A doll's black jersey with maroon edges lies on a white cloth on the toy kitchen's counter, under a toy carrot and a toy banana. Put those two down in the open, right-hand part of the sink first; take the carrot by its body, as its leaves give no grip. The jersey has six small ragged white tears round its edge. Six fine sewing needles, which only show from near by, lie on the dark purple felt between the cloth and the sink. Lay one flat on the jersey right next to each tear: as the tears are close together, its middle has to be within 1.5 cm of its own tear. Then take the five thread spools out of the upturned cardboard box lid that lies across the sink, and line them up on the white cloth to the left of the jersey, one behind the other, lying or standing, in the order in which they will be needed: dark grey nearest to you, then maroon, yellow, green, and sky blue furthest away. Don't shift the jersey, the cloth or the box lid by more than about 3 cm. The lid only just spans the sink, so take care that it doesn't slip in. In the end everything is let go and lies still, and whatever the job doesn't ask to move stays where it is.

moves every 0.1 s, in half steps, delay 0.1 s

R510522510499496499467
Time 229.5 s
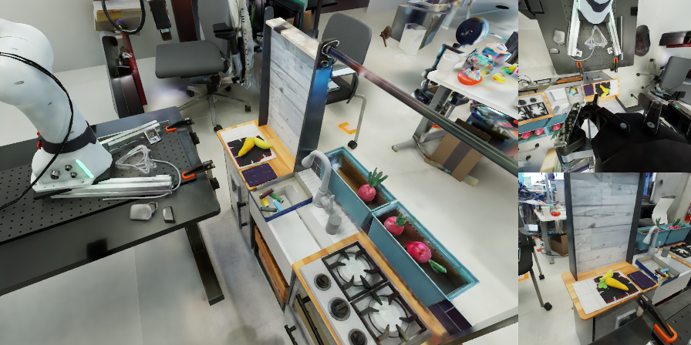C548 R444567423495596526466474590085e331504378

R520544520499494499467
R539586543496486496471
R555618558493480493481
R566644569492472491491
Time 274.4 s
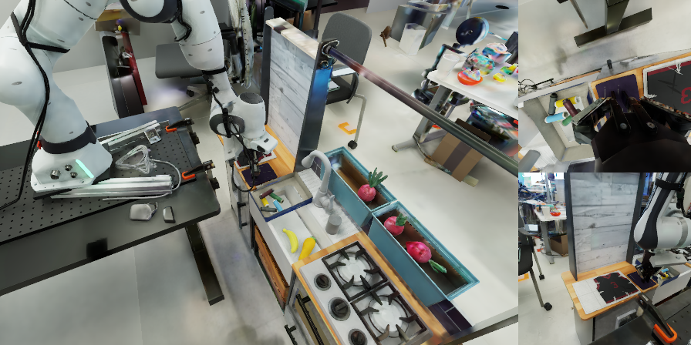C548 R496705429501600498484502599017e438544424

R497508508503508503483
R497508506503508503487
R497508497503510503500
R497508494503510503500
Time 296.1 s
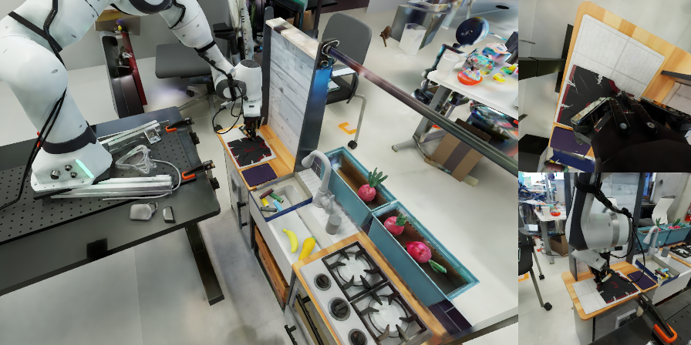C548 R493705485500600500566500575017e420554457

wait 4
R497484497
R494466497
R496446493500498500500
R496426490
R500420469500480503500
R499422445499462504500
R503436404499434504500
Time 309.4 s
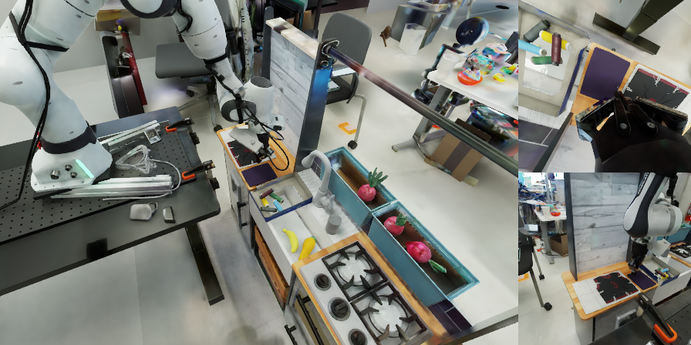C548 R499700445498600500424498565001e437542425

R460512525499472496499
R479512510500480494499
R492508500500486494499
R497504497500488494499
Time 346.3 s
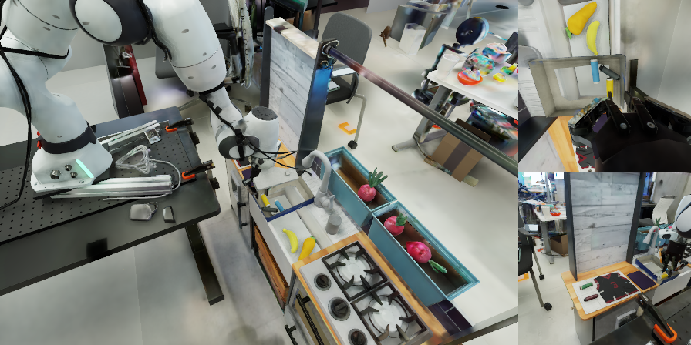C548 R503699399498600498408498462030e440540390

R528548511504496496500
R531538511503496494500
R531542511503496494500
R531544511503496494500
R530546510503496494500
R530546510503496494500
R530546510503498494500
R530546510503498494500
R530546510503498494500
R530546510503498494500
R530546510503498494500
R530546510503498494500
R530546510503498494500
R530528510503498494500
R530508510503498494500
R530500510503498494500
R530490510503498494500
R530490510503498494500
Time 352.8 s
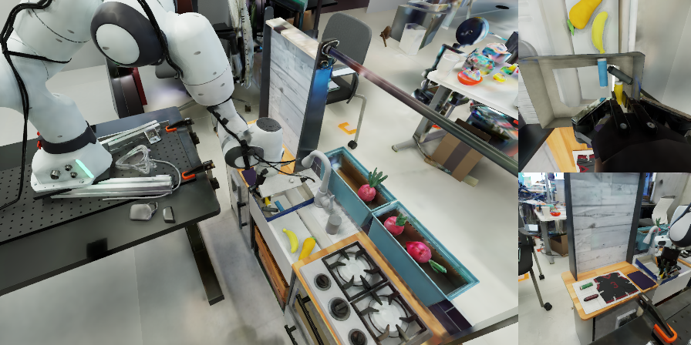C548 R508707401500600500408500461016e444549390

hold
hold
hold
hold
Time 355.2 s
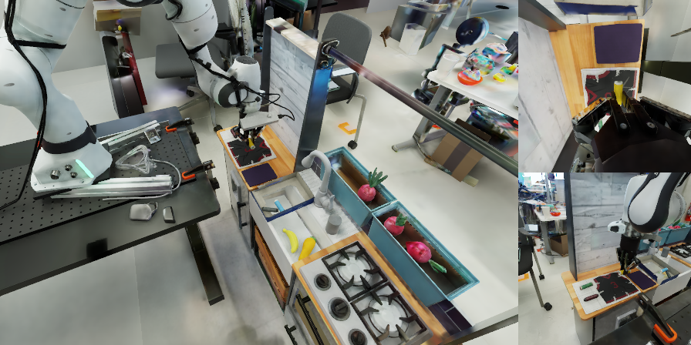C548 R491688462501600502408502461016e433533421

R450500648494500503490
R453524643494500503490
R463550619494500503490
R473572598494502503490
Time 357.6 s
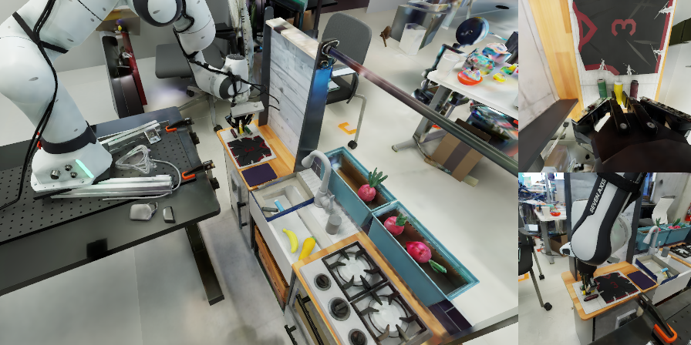C548 R479705498500600499408500461016e431551444

hold
hold
R500496500
R500492500
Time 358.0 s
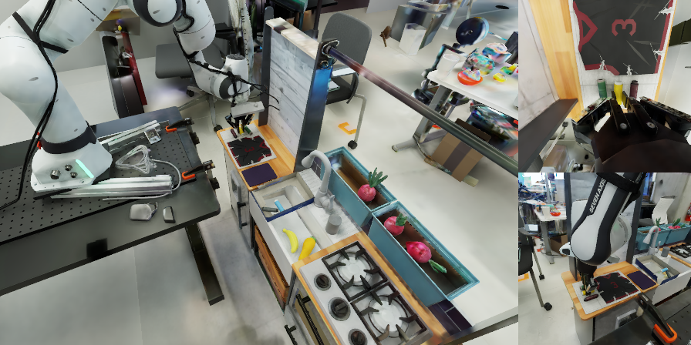C548 R479705498500600499408500461016e431551444

R500492500500500500514
R500492500500500500508
R500492500500500500508
R500492500
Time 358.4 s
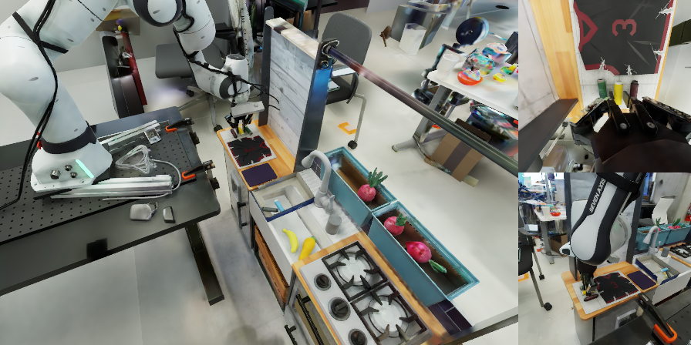C548 R480705498500600499408500461024e431551444

R499492499
R499492499
R497492500
R497492500
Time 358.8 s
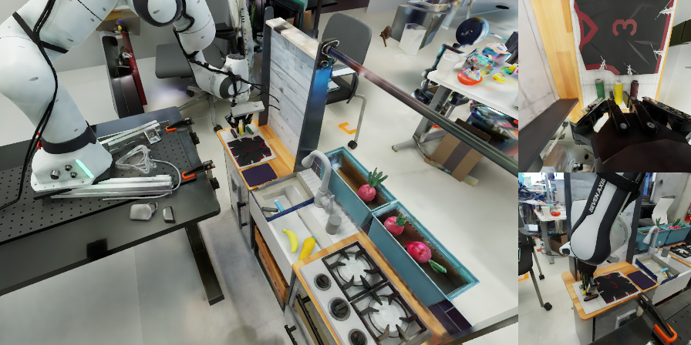C548 R480705498500600499408500461023e431551444

R496494499
R496496499
R493484496
R490472493
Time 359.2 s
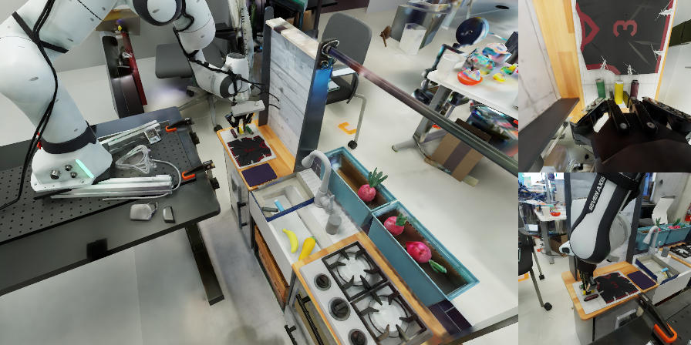C548 R480704498500600499408500461023e430550444

R490450493
R490430493
R493440479500510500500
R497456463500518500500
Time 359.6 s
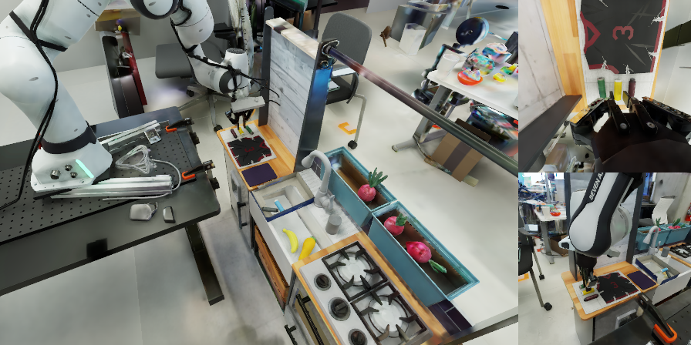C548 R480698498501600499408500461023e429546443

R509476415501544501506
R523488373500568500506
R540492333501592499500
R551490313503606497500
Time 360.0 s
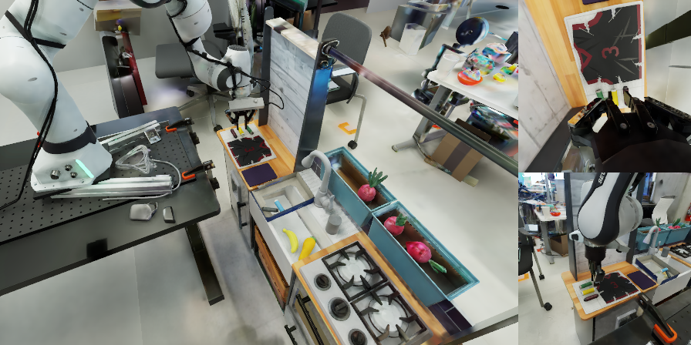C548 R483694487499600498402499481030e429540439

R551486305504612496500
R550484306504616496500
R549482311504616496500
R549484313503616494500
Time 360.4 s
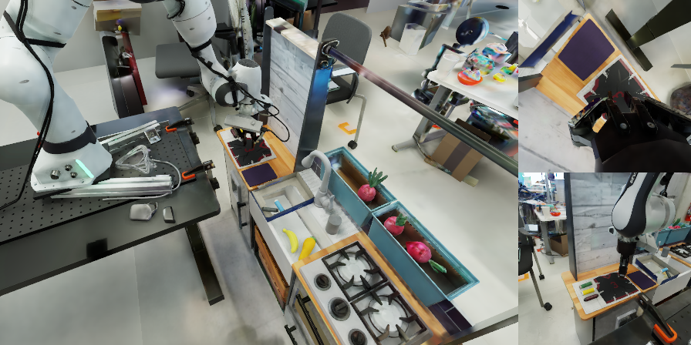C548 R492693457498600498407499537030e432536429

R550484315503616494500
R551486316500616494500
R553488318500616494500
R554490319500616494500
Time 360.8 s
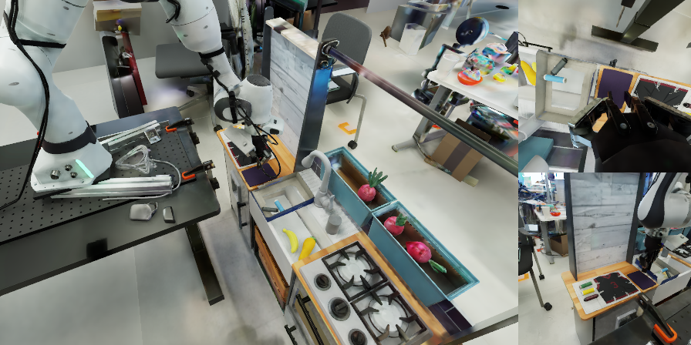C548 R500691427498600499443499582030e435533419

R550506335500606497500
R550520349500598497500
R546538384501578499500
R540554412500562500500
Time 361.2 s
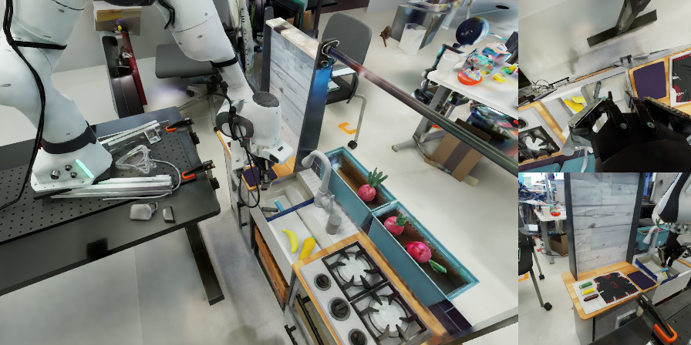C548 R506689401500600500493500600030e437534410

R531562446500540500500
R524564470499526501500
R520556486497516500500
R518548493499510499500
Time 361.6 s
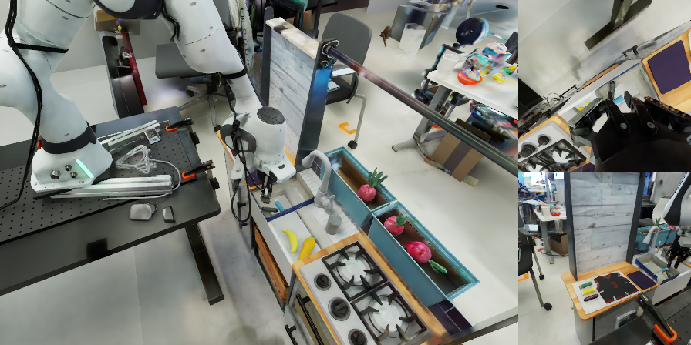C548 R508694392499600501513499599030e440538407

R517538492499506499500
R516532490
R514526492
R514524492
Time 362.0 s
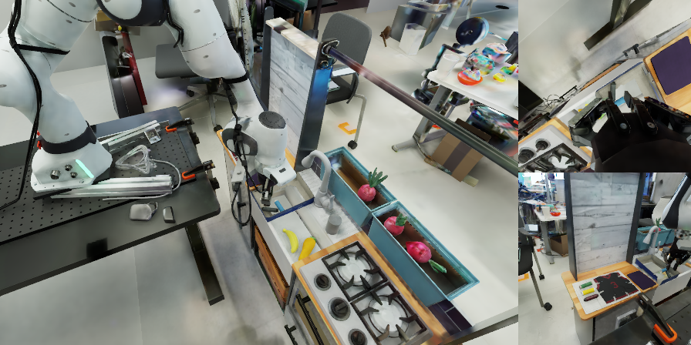C548 R509697392499600500514500599030e441541407

R514522492
R514522492
R511522492
R510522493
R509518494
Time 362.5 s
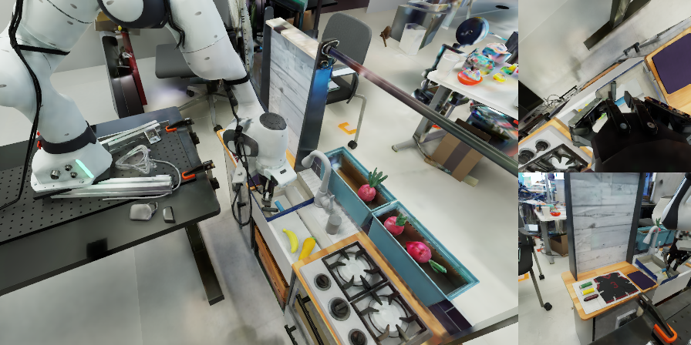C548 R509698391499600500515500599030e442542407

R508510497
R506502500
R504498501
R500496503
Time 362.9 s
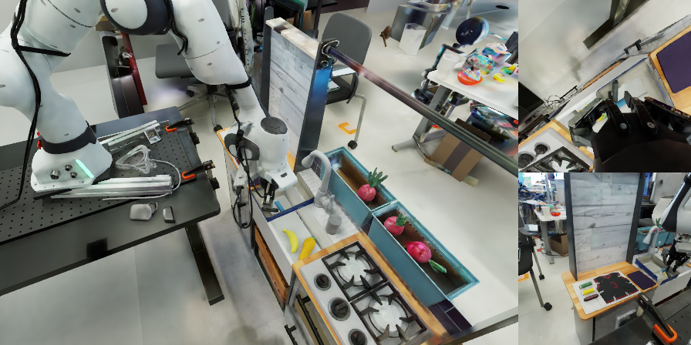C548 R510700391499600500516500599030e443545406

R499496501
R497496500
R496496499
R496496499
R496496499
R496496499
R496496499
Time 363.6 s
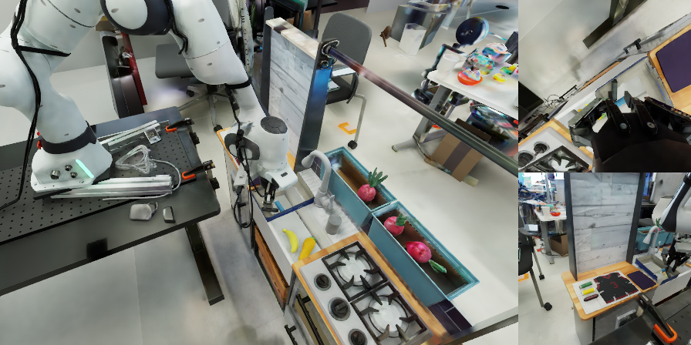C548 R511700391500600500516500599030e443545406

R496496499
R496496499
R496496499
R494496500
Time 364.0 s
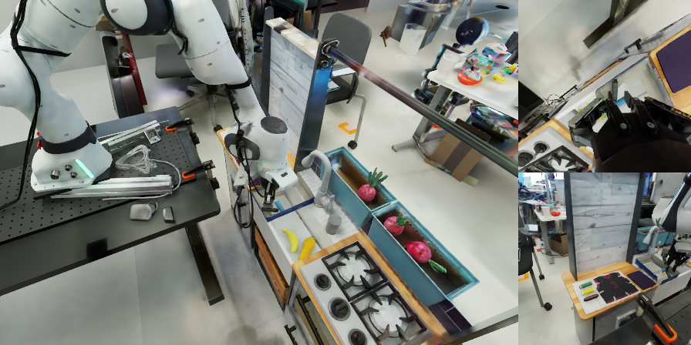C548 R511700391500600500516500599030e443545406

R496496501
R496496501
R499496501
R499496501
hold
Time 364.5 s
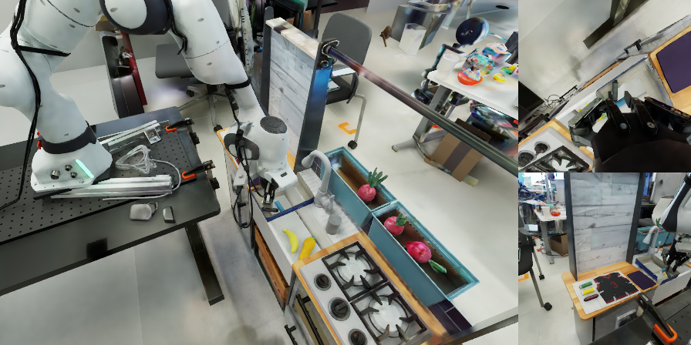C548 R510700391500600500516500599030e443544406

hold
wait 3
R503510503
R504518504
R506526503
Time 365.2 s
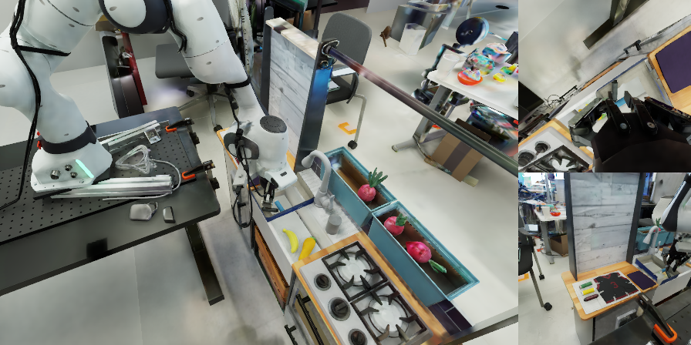C548 R510699391500600500516500599030e442544406

R506534500
R506542497
R508546497
R511546497
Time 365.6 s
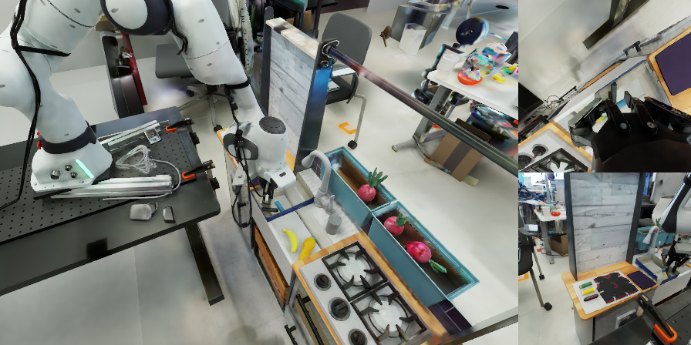C548 R509701392499600500516500599030e443545406

R516542496
R517538494
R517534494
R517528494
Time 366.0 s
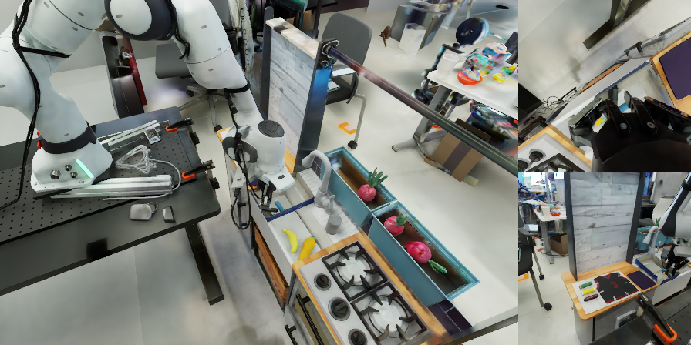C548 R508704392499600500515500599030e444547406

R518524496
R518522496
R517522497
R517522497
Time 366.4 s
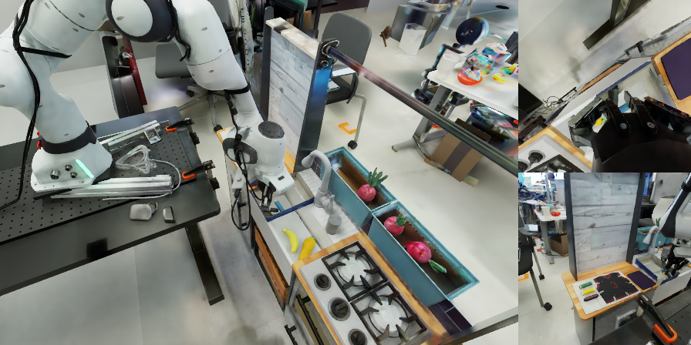C548 R509705392499600500516500599030e444548406

R514520497
R511516497
R507510499
R503502500
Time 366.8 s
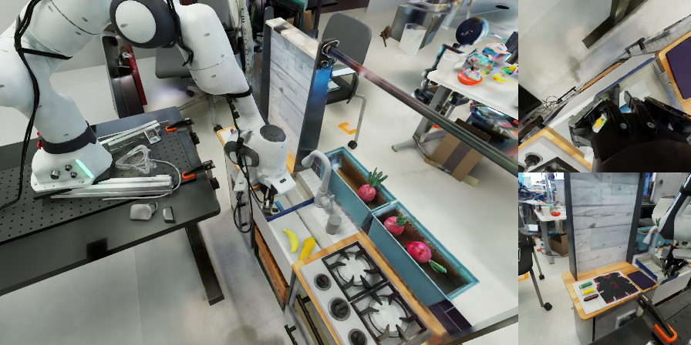C548 R510708391500600500516500599030e445550406

hold
R499496501
R499496501
R497496500
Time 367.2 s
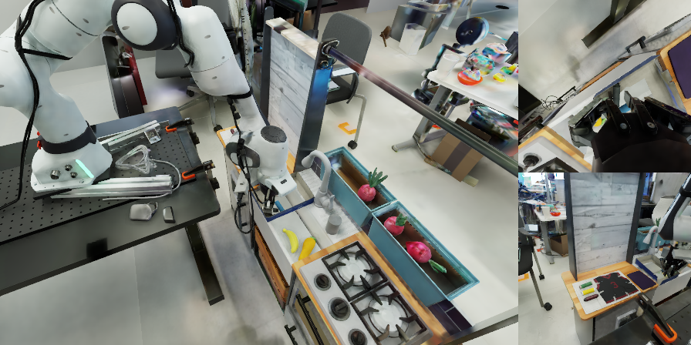C548 R511708391500600500516500599030e445551406

R497496500
R497496500
R497496500
R497496500
R497496500
R497496500
R497496500
R497496500
R497496500
R497496500
R497496500
R497496500
R496496501500500500470
R496496501500500500470
R496498501500500500474
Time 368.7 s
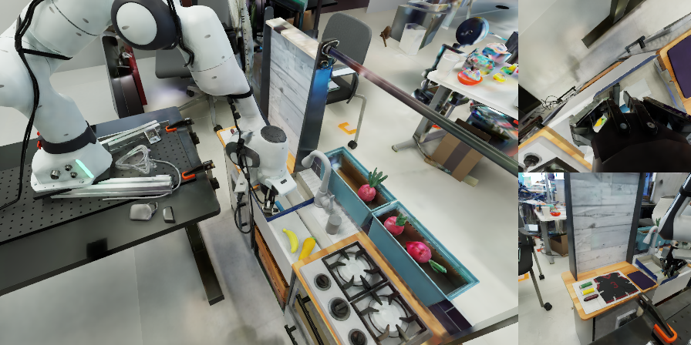C548 R511708391500600500516500599021e445551406

R499498501500500500484
R499500501500500500486
R501500501500500500486
R501502501500500500486
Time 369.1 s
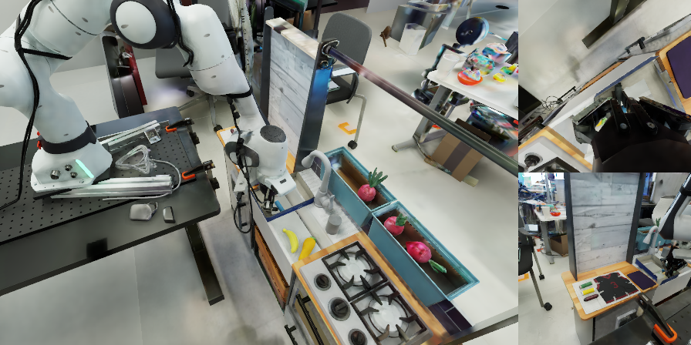C548 R510707391500600500516500599014e445550406

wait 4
R499494501
R497488500
R499474501
R500458503
R500436503
R499416501
R490408507499502504490
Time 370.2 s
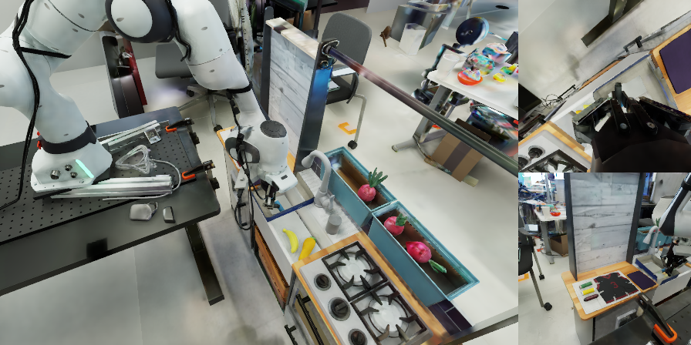C548 R512702392502600501516499599014e443547406

R480406511500504506490
R459426547499516507490
R442446578499526507490
R419468620499540507490
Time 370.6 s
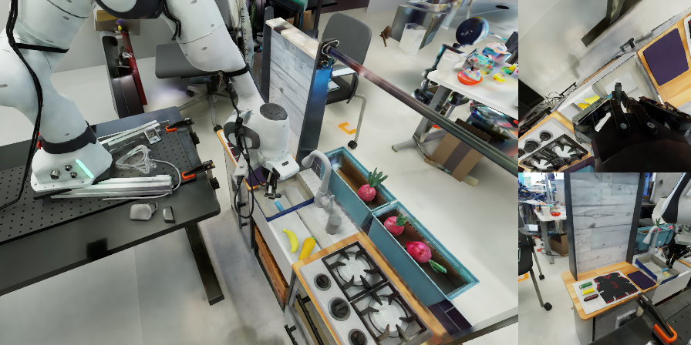C548 R512690395502600501518499598014e439537409

R406482650499548507490
R402488662499552504490
R406488664499554504490
R408486660500556503490
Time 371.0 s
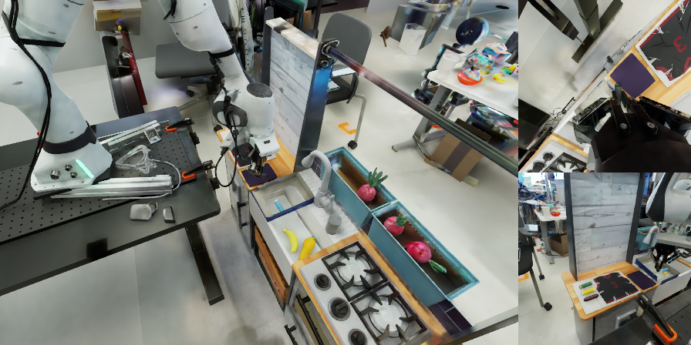C548 R499688419499600502539498592014e432532422

R412484655500558503490
R416484654500558503490
R419484654500558503490
R422486657500558503490
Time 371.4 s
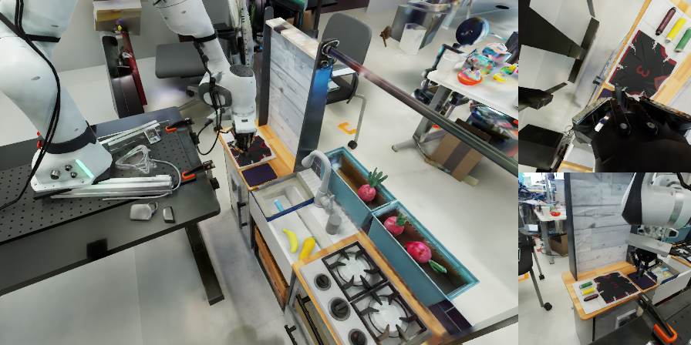C548 R485688446498600504562498578014e423529436

R423488658499558501490
R426510653497556503490
R430532648497554503490
R446554624496546501490
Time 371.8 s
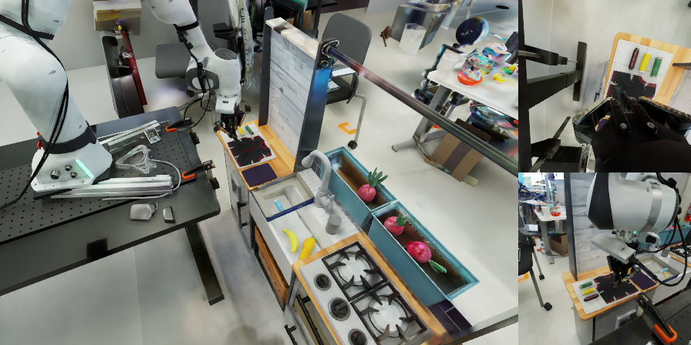C548 R470687472498600506581498559014e413529448

R464574606496540501490
R490582572494530500490
R507584550496522499490
R518574530497516497490
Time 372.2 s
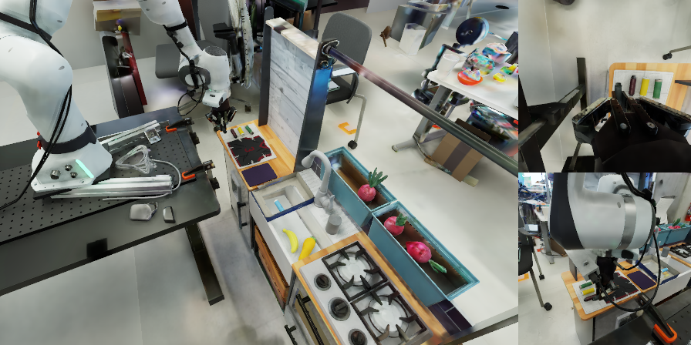C548 R460693487497600505589500545014e406534457

R523564520499512499490
R521552516499508499490
R518542516501506499490
R517536517
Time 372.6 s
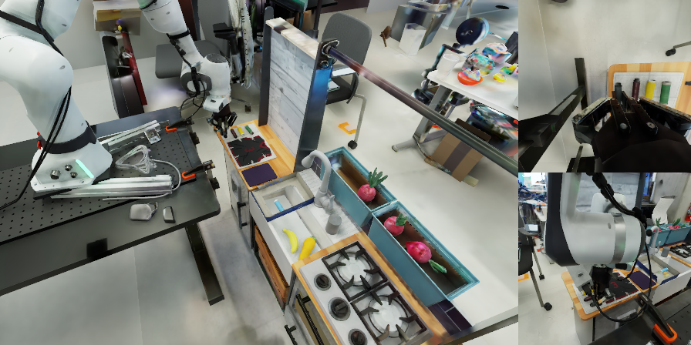C548 R461700489497600504591501542014e407540461

R516532516
R514530514
R516528513
R516524513
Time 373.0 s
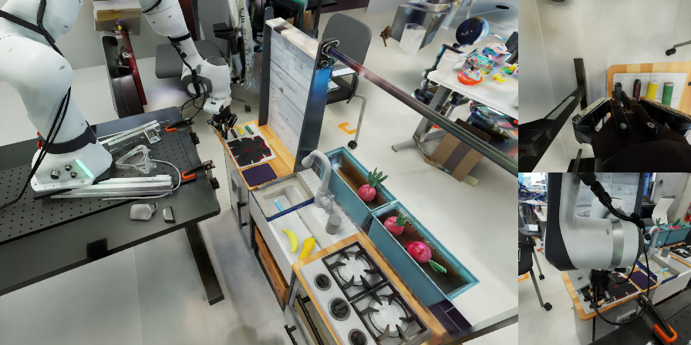C548 R461702489498600504591500541014e408543461

R516522513
R513520513
R513518513
R510518510
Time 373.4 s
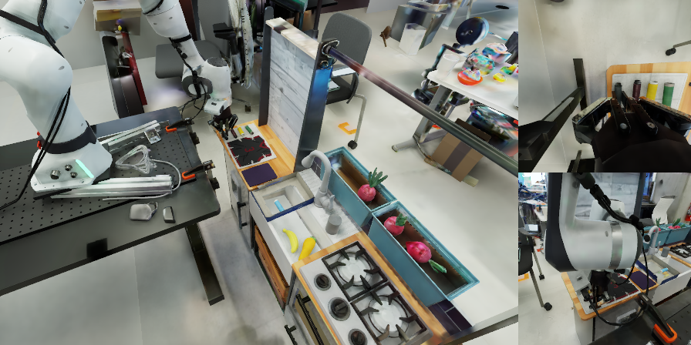C548 R462703490498600505591500541014e408544462

R508514506
R506508503
hold
hold
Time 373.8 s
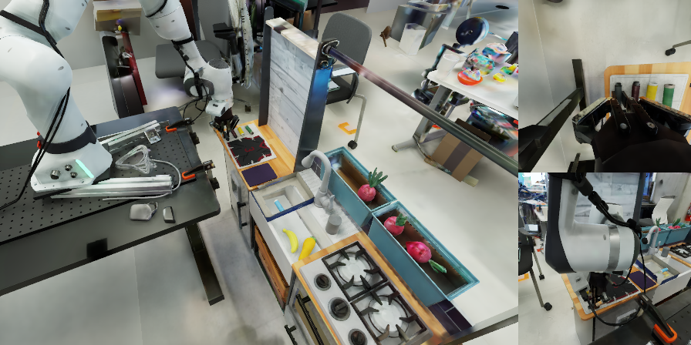C548 R463705490498600505592500540014e409545462

hold
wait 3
R499496499
R496492496
R496492496500500500514
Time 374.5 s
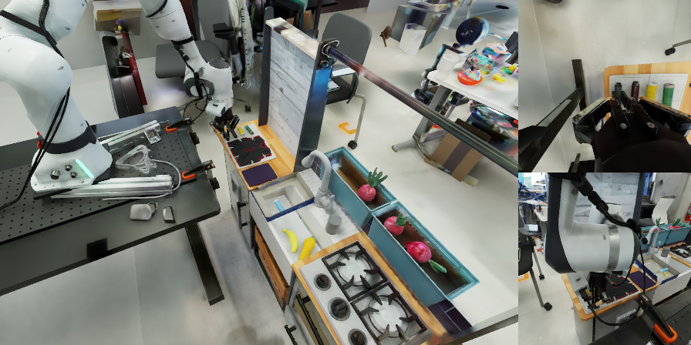C548 R463705490498600505592500539014e409546462

R496492496500500500510
R496492496500500500510
R496492496
R496492496
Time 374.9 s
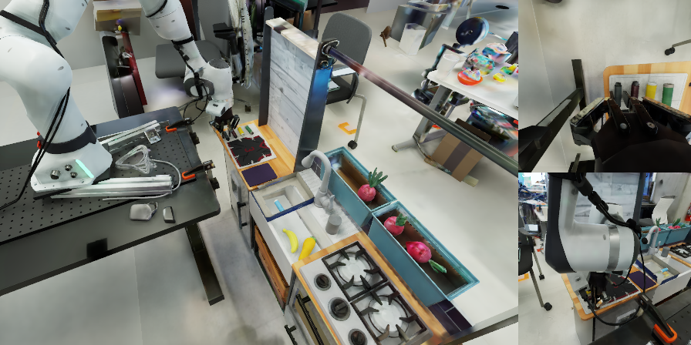C548 R463705490498600505592500539024e409545462

R496492496
R494492497
R494492497
R494492497
R494492497
R494492497
R493480493
R493468493
R493444493
